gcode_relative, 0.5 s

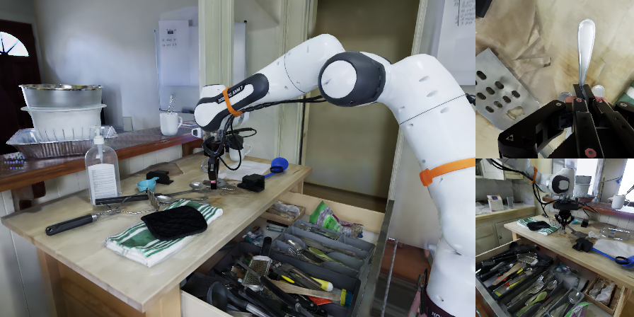R 715 -36 56, 1 -1 -100, -64 77 -1, 7. Camera 26 629 430, 63 -73 -28, -75 -66 1

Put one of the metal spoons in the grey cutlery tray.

G91 G1 X-0.1 Y-0.1 Z0.1 A0.0 B0.0 C0.0 S0.4
